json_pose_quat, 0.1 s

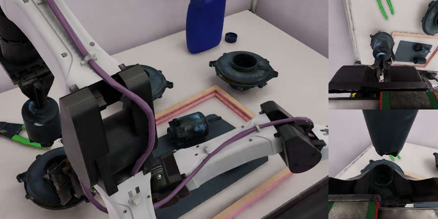R 332 338 100, 91 41 -5, 42 -91 2, 72. L 354 340 268, 34 4 -94, 14 -99 1, 8. Camera -191 418 705, 62 -39 -68, -53 -85 0
{"right": {"position": [0.332, 0.338, 0.100], "rotation": [0.141, -0.708, -0.159, -0.674], "gripper": 0.072}, "left": {"position": [0.354, 0.340, 0.268], "rotation": [0.006, -0.983, -0.070, -0.171], "gripper": 0.008}}

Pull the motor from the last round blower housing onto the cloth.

{"right": {"position": [0.333, 0.340, 0.130], "rotation": [0.164, -0.694, -0.141, -0.687], "gripper": 0.061}, "left": {"position": [0.376, 0.335, 0.289], "rotation": [0.012, -0.971, -0.069, -0.227], "gripper": 0.000}}
